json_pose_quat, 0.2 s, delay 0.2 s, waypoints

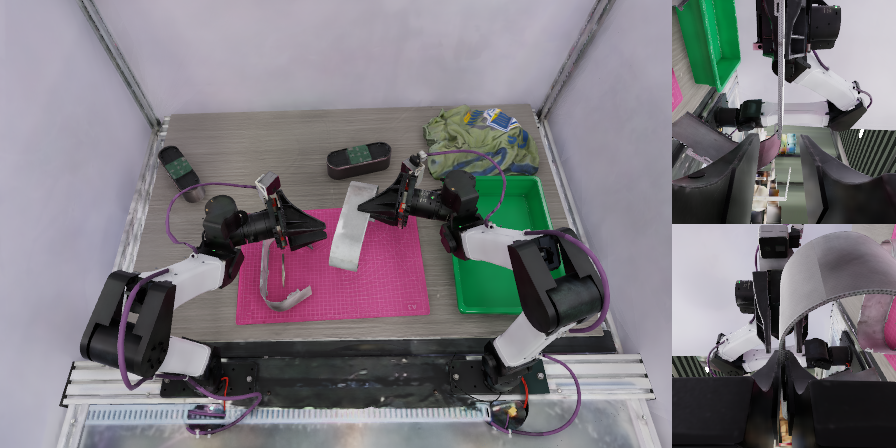R 300 -33 218, 26 97 -1, -2 -1 -100, 2. L 251 61 218, 26 -97 -2, 2 -2 100, 33. Camera -164 7 962, 49 2 -87, 0 -100 -3
{"right": {"position": [0.300, -0.033, 0.218], "rotation": [0.698, -0.704, 0.101, -0.086], "gripper": 0.002}, "left": {"position": [0.251, 0.061, 0.218], "rotation": [0.694, 0.708, 0.098, 0.087], "gripper": 0.033}}

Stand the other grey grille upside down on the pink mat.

{"right": {"rotation": [0.698, -0.704, 0.102, -0.081], "gripper": 0.000}, "left": {"position": [0.256, 0.036, 0.219], "rotation": [0.694, 0.707, 0.100, 0.090]}}
